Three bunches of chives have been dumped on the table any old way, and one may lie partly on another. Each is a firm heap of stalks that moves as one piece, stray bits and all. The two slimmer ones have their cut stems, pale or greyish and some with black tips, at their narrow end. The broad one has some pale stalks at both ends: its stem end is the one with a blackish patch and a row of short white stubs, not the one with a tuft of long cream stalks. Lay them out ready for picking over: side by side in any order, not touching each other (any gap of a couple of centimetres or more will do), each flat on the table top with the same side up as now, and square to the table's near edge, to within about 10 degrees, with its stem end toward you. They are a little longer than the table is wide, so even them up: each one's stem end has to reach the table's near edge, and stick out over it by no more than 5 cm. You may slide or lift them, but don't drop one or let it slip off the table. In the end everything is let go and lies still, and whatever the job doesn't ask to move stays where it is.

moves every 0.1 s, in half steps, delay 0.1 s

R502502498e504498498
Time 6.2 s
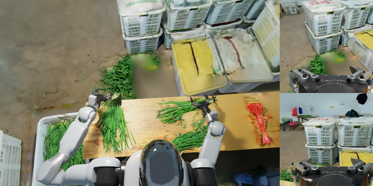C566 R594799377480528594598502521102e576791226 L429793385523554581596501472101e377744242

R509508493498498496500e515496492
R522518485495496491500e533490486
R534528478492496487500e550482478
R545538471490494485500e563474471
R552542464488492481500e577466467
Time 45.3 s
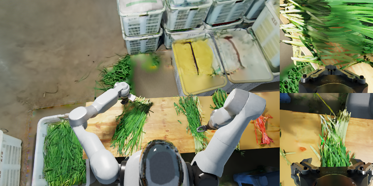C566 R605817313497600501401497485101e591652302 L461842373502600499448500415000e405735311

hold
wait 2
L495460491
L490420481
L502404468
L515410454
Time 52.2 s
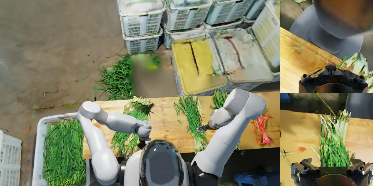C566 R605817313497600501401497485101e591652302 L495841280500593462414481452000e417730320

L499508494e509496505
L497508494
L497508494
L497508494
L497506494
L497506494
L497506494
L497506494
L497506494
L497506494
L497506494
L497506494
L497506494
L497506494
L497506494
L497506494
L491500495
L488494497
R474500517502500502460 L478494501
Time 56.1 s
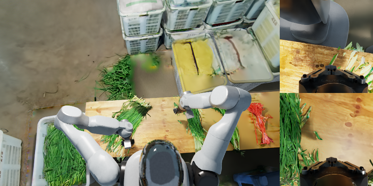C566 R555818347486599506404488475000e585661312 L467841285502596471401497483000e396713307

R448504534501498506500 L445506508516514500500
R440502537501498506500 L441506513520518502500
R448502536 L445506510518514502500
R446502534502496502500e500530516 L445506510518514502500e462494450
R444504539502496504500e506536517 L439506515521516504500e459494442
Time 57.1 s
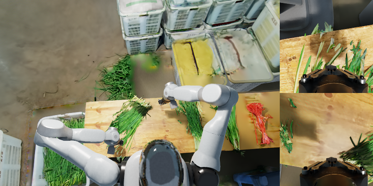C566 R529818365481598508406484469000e581673320 L449841294503600497401503513000e380705288

R444504539 L440508535503516506500
R446502534502496504500 L438510537503512508500
R446502534502496504500e492538515 L433510546503512510500
R450502534e496544515 L431510550505514509500
R446502534500498504500 L432510554507512509500e492494481
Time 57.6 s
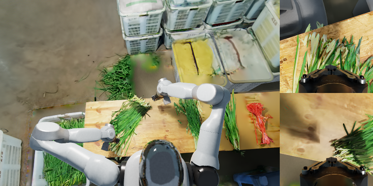C566 R516819374478597509407482467000e577680323 L443841298504600495404506528000e378702283

R468502522 L443510545507506511500
R476502515500498502500 L447510544507504511500
R475502513e503526506 L447508544507506509500
R469502514502498502500e503530508 L447508546507506509500
R475502511 L449508546507504511500
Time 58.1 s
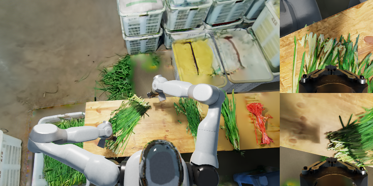C566 R508819379476597509408481466000e575686326 L439841301505600494407506535000e377700281

R483502510 L452508542507504511500
R483500510500498502500 L454508541509504509500
R483502506e502520504 L454506541509504509500e510482515
R485502508e506522503 L454506541509502509500e512480521
R485502506 L454506541507502511500
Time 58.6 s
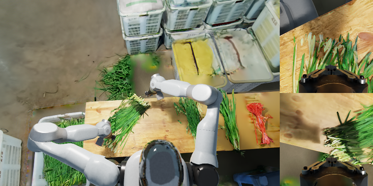C566 R504819382475596510409480465000e574690327 L437841304504600494408506539000e378699282

R491500505 L458508537507502511500
R494502501 L460506535507500509500
R496502496 L463506532509498509500
R498502496 L463506530509498509500
R498502496 L465506530507500509500
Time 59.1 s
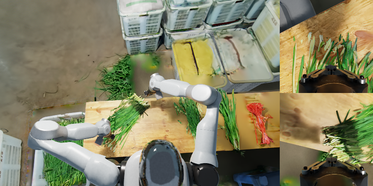C566 R503819383475596510409479465000e574692327 L435841305504600494409506540000e379697284

R498502496 L467506528507500509500
R498502498 L467506526507500509500
L469506526507500507500
L469504526507500507500
L469504526507498507500
L469504526507498507500
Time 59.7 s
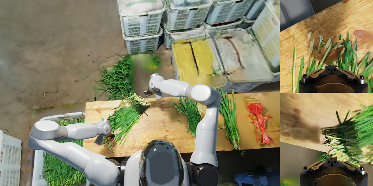C566 R503819382475596509409479465000e574692327 L435841306503600495409505540000e379697284

L471506524505498507500e505496507
L471506524505500509500e505496507
L471504524505500507500
L471504524507500507500
L471504524507498507500
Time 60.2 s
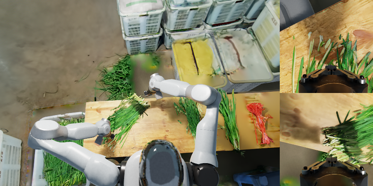C566 R503819383475596510409479465000e574692327 L435841306503600495409505540000e379697285

L471504524507498507500
L472504523507500507500
L472504523505500507500
L472504521505500507500
L472504521505500507500
L472504521505498507500
L472504521505498507500
L472506521507500507500
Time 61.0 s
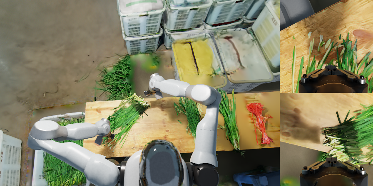C566 R503819383475596510409480465000e575692327 L434841306503600495408505540000e379697283

R523498487500500498500 L472476521507500507500
R548498476497500494500 L472444521505500507500
R563498473497502492500 L483430512
R567496472497502492500 L509434505500498500500e501454478
R569496468497500492500 L512438517500496500500e515442504
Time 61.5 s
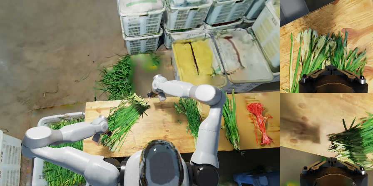C566 R511819378478597508408482465000e579689325 L430831311499600498408500539000e376693276

R561496473497500492500 L506448521
R561498471497500492500 L507472523498488500500
R565498468497502490500 L512488531498476500500e534464550
R563498473497502492500 L506494538500476502500e539462556
R559496471497500492500 L505498544498478502500
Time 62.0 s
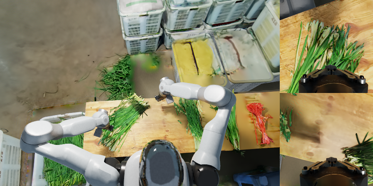C566 R527819371485599506407488466000e587684322 L434821318500600499404501528000e381683281

R567496468497500492500 L510500553498474502500
R559496471497502492500e510468485 L511498557502478502500
R561498471497502492500e504466485 L513498557500478502500
R563496471497500490500 L513498559498474502500e536492548
R559498473497500492500 L511496559502478502500
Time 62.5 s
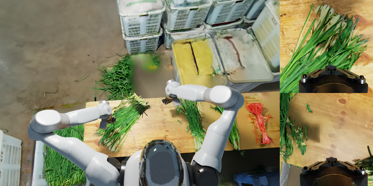C566 R541818364491600503406493467000e591678318 L437821331501600497400501506000e389680292

R561496473497502492500 L511498557502478502500
R567496468497502492500e506466483 L515500557498474500500
R561496471497502492500e496464486 L513498557500478502500
R535496486 L511498561500476502500
R508498497 L515500563500472500500
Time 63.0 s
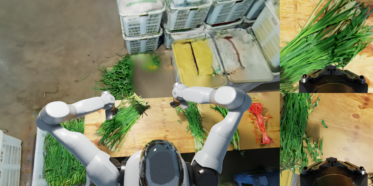C566 R556817357498600500405498468000e594672315 L441820345501600498401500485000e396679302

L511498557500478502500
Re476484503 L510498555500476502500
Re472482503 L517498562500472502500e526520531
R504498502 L512498555500478502500e519520524
L514500555500478500500
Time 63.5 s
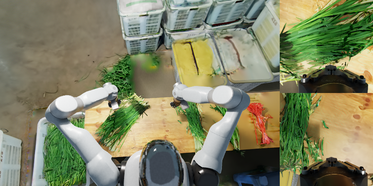C566 R556817357498600500405498467000e591670315 L445819360501600498407500462000e403682309

L515500563500472500500
L512498555500478502500
Re478488503 L512498555500478502500
Re478486503 L514500553500476500500
L514498553500478500500
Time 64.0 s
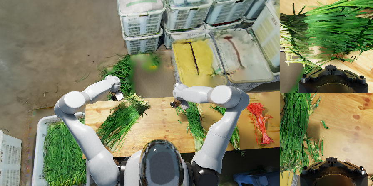C566 R556817357498600500405498468000e589669315 L449818373501600498417500444000e410685316

L506500532500486500500
L505502524500490502500
L506502521498488500500
L509500523498490500500
L505500522500492500500
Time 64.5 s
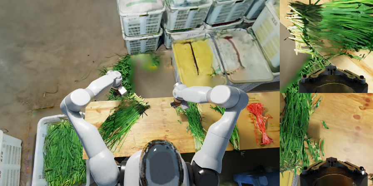C566 R556817357498600500405498468000e588669315 L451817382502600499425500434000e415688319

L506502515500492500500
L505504511498492500500
L505504509498494502500
Re490494501 L503502512498494502500
Re490494501 L505502509498494500500e500514504
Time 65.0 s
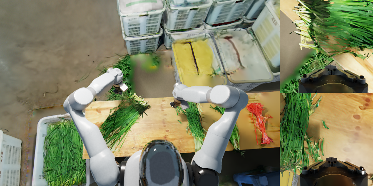C566 R556817357498600500405498468000e588668315 L452817386501600499430500429000e417690321

L503502506e496512500
hold
L498502496
L497504494
L500504496
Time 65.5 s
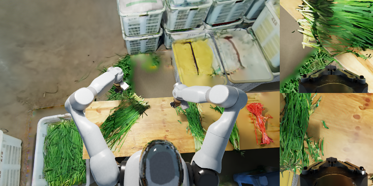C566 R556817357498600500405498468000e587668315 L453817387502600499431500427000e418692322

L500504496
hold
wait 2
L498530498
L498560498500502500500
L495568494
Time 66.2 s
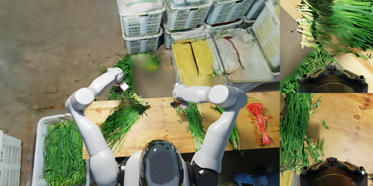C566 R556817357498600500405498468000e587668315 L453821387502600498431500427000e418694322

L494566499
L496568504
L498566500
L496542502
L496526504e500524500
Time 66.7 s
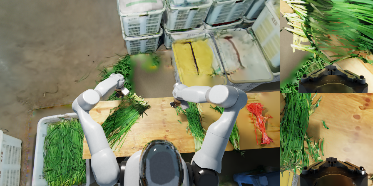C566 R556817357498600500405498468000e587668315 L452838386501600498431499428000e421704325

L498516504e498518498
L500514500
L500506502
L508506497
L519504492
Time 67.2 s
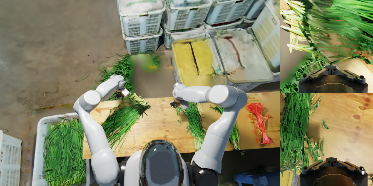C566 R556817357498600500405498468000e587668315 L452841386501600498431499428000e422708325

L528502483
L530500482
L529498487502504498500
L527498489502506498500
L529498487500508498500
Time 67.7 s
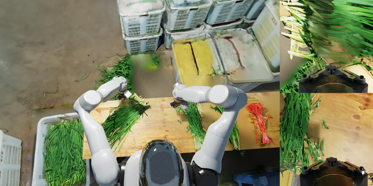C566 R556817357498600500405498468000e587668315 L456842383501600499430500428000e422707326

L541500475498512500500
L557502467498518498500
L563502456498522498500
L561504453498522498500
L563506449498522498500
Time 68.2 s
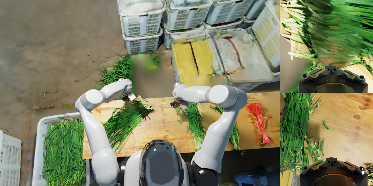C566 R556817357498600500405498468000e587668315 L466841379500600500422500437000e425705327

L558506447498520498500
L554504445496520498500e508502503
L552504444496522498500e508504503
L550506446496518498500
L543506451498516498500
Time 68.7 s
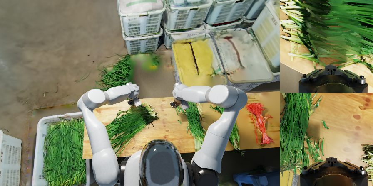C566 R556817357498600500405498468000e587668315 L478841370500600500413500451000e428704328

L537504455498514498500
L524502467496508498500
L519504472496508498500
L517504474498508498500
L519504472498508500500
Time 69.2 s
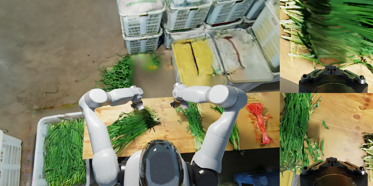C566 R556817357498600500405498468000e587668315 L483841364500600500409500458000e430703328

L517504472498506500500
L517504472496506498500e498508500
L515504474496506498500e496510498
L515504474496506498500
L513504476496506498500
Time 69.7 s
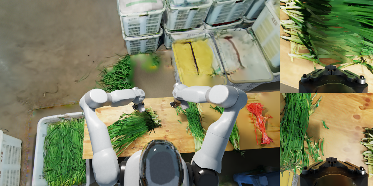C566 R556817357498600500405498468000e587668315 L486841361500600500408500462000e430704329

L510506479
L506504483
L506504483
L506504485
L504504485
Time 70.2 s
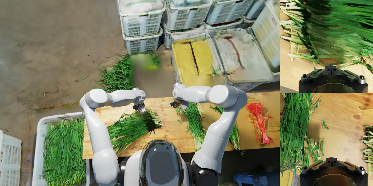C566 R556817357498600500405498468000e587668315 L487841360500600499407500463000e430704329

L505504487
L503504490
L503504492
L501504494
L501502494
L502502496
L502502496
hold
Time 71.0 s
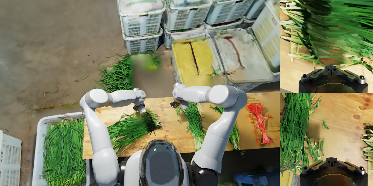C566 R556817357498600500405498468000e587668315 L488842359501600498407500464000e430703328

hold
L493472495
L485442492
L477424497
L485448512
L485458494
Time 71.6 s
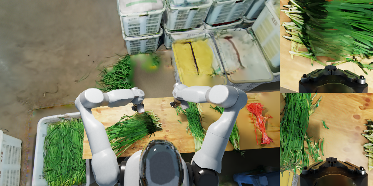C566 R556817357498600500405498468000e587668315 L486833355501600496407500465000e426697326

L477452474
L470440469
L478462480
R472502503500498502500 L477482472498494502500e468494484
R442504507501498506500 L469488457494490503500e464502482
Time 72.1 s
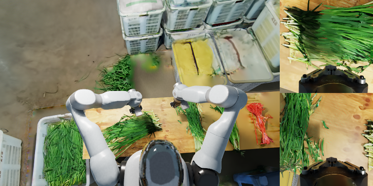C566 R555817357498600500405498468000e586668316 L482824346501600496407499464000e418690322

R425504509503496506500 L470488447492490503500
R452504505 L480488470496494502500
R450504504500498504500 L477492472498494502500
R442506507501500506500e497524512 L469492459498492502500
R426506508503498506500e496530515 L463494444496492502500
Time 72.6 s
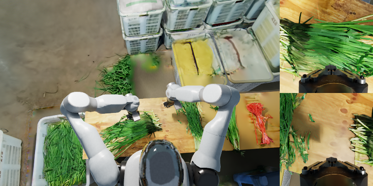C566 R541818358494600501406495466000e581670318 L476823332500599488409495459000e412691318

R450504506 L476494469
R450504506500498504500 L476494469498494502500e469504479
R439504509501498506500 L471494459496492502500e463506474
R424506507501498506500e492534515 L470494445494492501500
R453504507e509534511 L476496469
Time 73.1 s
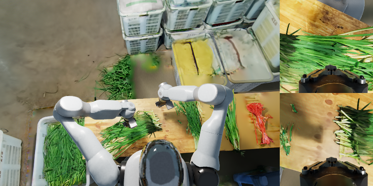C566 R526819360490599502407491464000e577675322 L470822318500598482411492455000e404691313

R450504504501498506500 L474496469498494502500
R441504509501498506500 L471496461498494502500
R426504506501498506500 L466496446494492503500
R450504506e501534510 L476496469498494502500
R453504507502498504500e509542511 L476496471498494502500
